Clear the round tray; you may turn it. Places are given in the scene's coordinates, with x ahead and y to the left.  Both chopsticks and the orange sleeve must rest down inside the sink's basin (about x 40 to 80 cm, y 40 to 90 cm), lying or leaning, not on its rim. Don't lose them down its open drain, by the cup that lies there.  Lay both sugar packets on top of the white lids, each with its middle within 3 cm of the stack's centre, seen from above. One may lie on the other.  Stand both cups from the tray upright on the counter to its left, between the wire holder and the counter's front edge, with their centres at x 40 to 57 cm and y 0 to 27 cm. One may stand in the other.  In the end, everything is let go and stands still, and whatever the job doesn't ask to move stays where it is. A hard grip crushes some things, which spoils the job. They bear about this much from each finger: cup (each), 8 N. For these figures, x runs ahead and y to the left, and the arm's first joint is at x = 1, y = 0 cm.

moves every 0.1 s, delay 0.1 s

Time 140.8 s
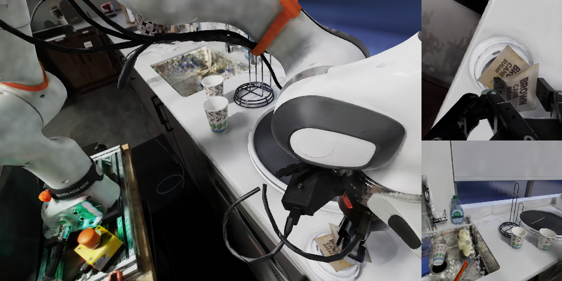C542 R544610289500600501556499583043e447488329

R486500499
R488501501
R490502502
R491501502
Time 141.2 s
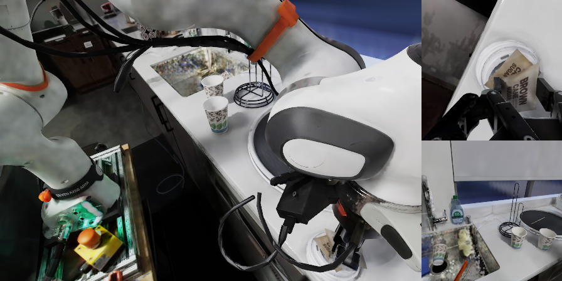C542 R542612287500600501556500583043e447488329

R492502502
R493504502
R493503502
R494502502
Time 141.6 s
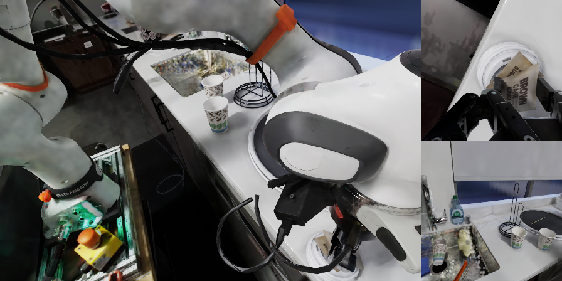C542 R542613287500600500556500583043e447489329

R494500503
R495498503
R495498503
R494498502
R494497502
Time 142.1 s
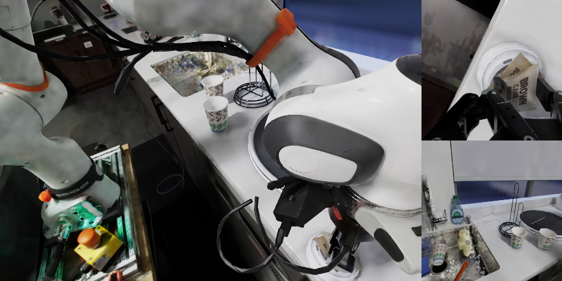C542 R541615287499600500556500583043e448489329

R495497502
R496495503
R497495502
R498496502
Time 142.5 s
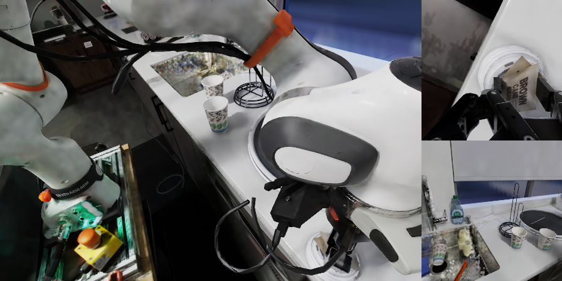C542 R541615287500600500556500583043e447489329

R499498501
hold
hold
hold
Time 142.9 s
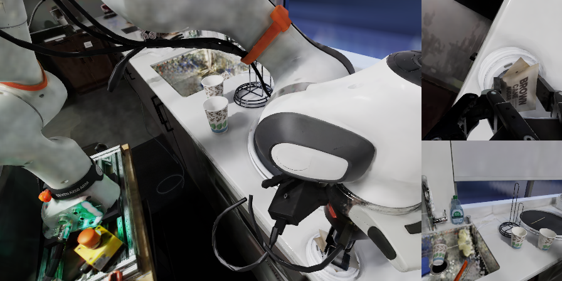C542 R540613288500600501556500583043e446487329

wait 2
R501501500500500500518
R501501500500500500518
R501501500500500500518
R501501500500500500509
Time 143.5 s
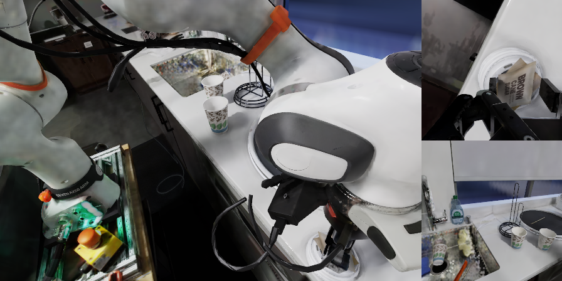C542 R540614288500600501556500583056e446487329

hold
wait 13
R501485500
R502471502
R505469516500501500500
